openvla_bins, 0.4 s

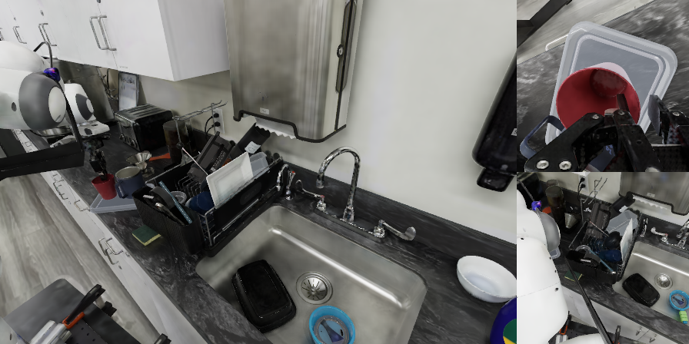R -612 16 1010, 14 92 36, -38 -28 88, 27. Camera 605, -4 -86 -51

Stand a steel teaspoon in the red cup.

133 93 100 130 132 128 73
